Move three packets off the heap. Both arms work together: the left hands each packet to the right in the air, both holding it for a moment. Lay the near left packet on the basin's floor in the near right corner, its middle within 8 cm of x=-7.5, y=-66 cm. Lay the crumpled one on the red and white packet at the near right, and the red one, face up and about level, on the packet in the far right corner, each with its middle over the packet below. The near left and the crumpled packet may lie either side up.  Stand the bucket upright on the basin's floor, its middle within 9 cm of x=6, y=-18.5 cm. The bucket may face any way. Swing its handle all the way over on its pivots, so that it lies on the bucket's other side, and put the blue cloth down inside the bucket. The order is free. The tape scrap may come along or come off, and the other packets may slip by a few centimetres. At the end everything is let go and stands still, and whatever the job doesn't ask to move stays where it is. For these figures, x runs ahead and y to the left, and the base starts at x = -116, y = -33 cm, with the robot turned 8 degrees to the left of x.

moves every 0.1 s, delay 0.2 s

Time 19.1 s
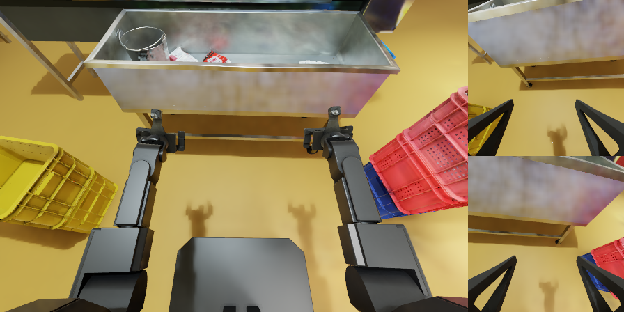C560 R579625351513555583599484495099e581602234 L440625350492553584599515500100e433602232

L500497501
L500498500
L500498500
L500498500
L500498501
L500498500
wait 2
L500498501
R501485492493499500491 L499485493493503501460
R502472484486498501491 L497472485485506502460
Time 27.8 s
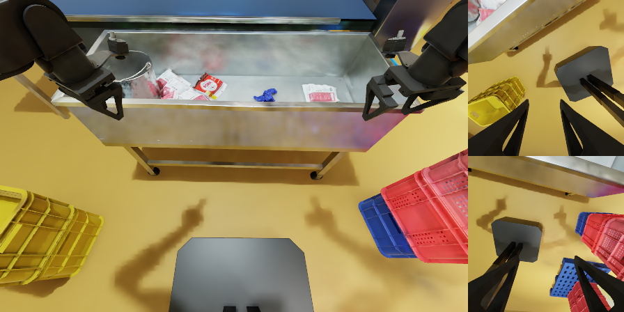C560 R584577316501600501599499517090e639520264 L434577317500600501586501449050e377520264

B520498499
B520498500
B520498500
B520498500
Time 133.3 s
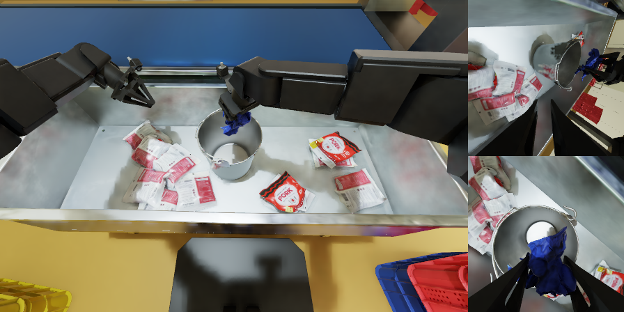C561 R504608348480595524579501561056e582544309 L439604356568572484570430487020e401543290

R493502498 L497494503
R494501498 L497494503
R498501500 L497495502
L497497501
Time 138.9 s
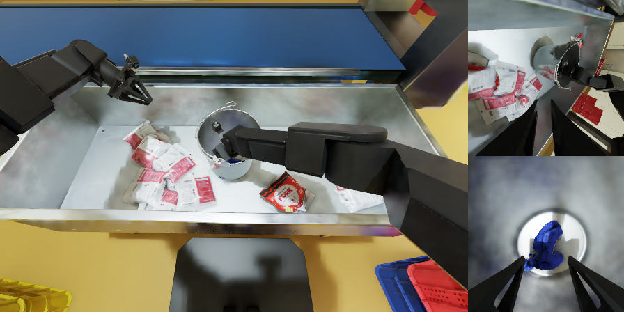C561 R497653341483596521578500563071e565570300 L438603357568571486570430487020e401543290

R502448502
R501448502e519483506
R501446503e517483505
R503448504
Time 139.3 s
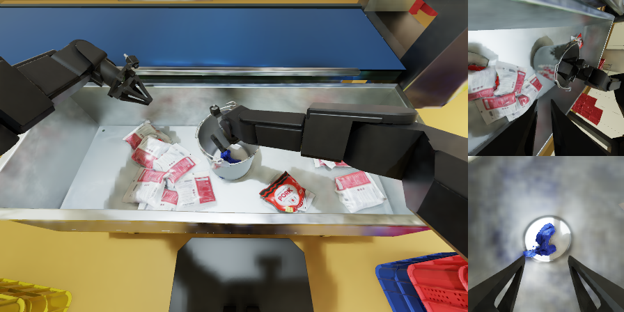C561 R497636342483596522578499563071e572563304 L438603357568571486570430487020e401543290

R506448505
R516451506
R525457504
R536468503
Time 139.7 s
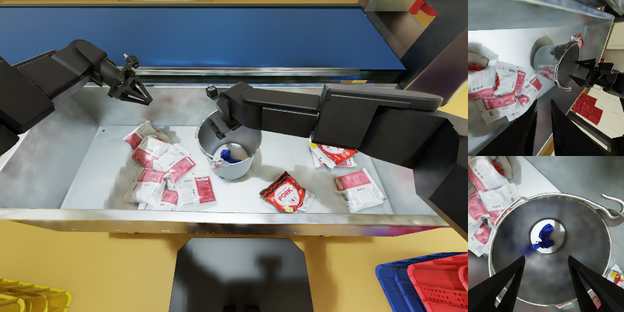C561 R497618342482596522577500563071e577556306 L438603357568571486570430487020e401543290

R538474502
R535479501
R523484501
R518486501
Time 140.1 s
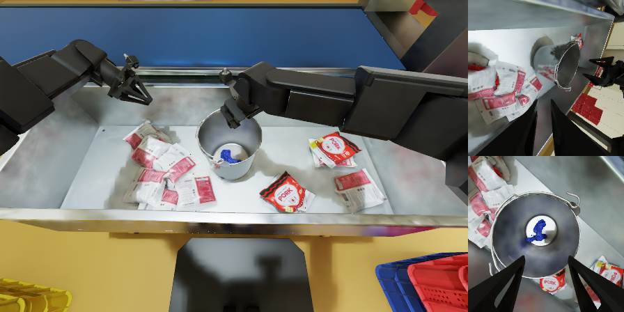C561 R509608343482596523578500563071e588550306 L438603357568571486570430487020e401543290

R518487501
R521486503
R520487503
R515489502
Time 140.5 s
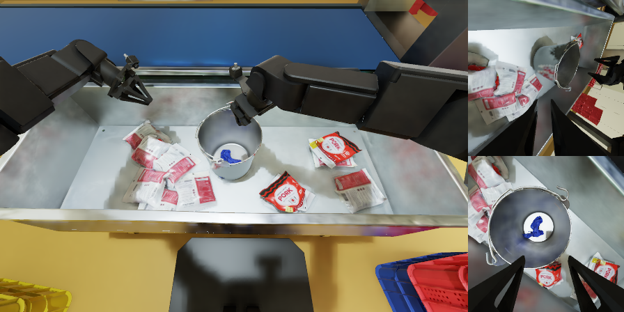C561 R515604342482596523578500563071e594548304 L438603357568571486570430487020e401543290

R513491501e511484500
R513491502e510483500
R514491503
R514495500
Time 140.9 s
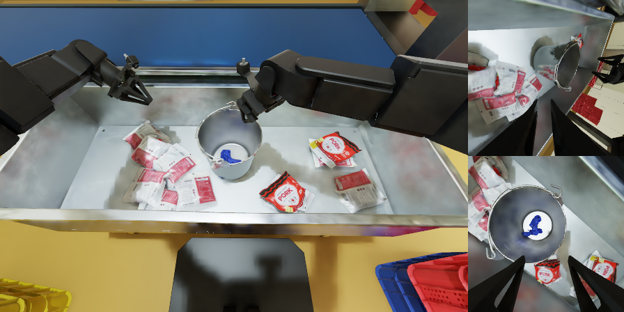C561 R519601343480595523578501563071e599545303 L438603357568571486570430487020e401543290

R513497498
R511497500
R508497500
R506497500
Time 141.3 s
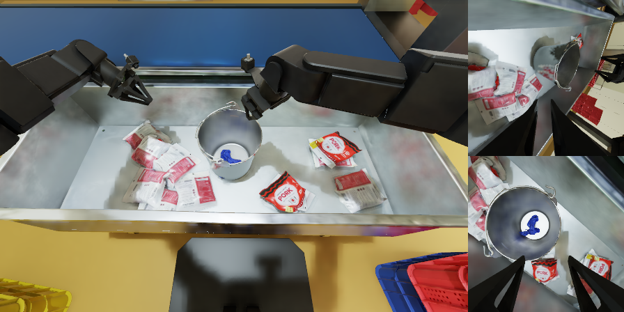C561 R521600343481595523578500562071e600543303 L438603357568571486570430487020e401543290

R506497500
R506497500
R506497501
R505498501
R503500500
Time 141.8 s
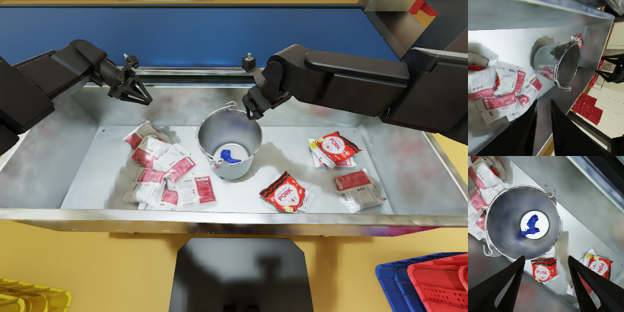C561 R522599343481595524578500563071e601542303 L438603357568571486570430487020e401543290

hold
hold
hold
hold
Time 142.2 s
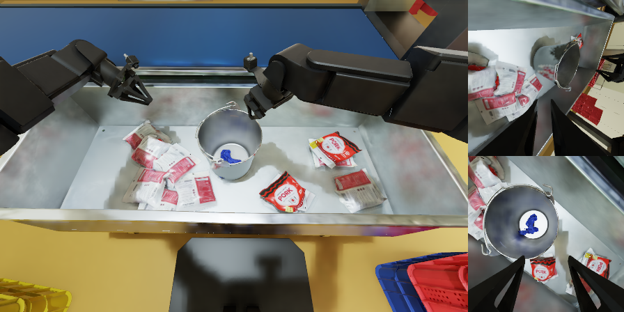C561 R523599343481595524578500562071e602542302 L438603357568571486570430487020e401543290

hold
hold
hold
hold
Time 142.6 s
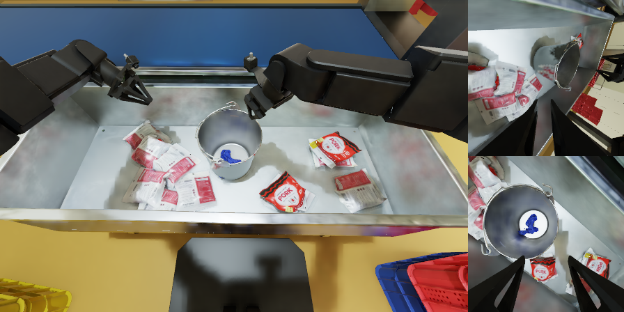C561 R523599343482595524578500562071e602542302 L438603357568571486570430487020e401543290

hold
hold
hold
hold
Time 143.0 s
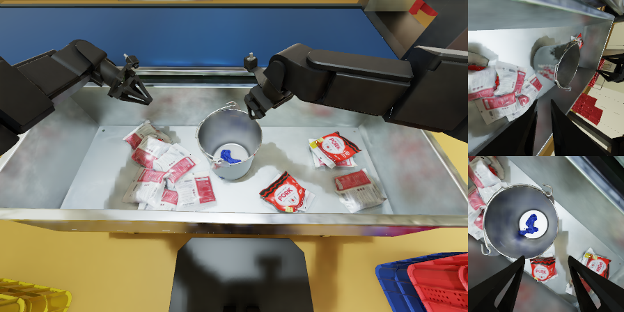C561 R523599343482595524578500562071e602542302 L438603357568571486570430487020e401543290

hold
hold
hold
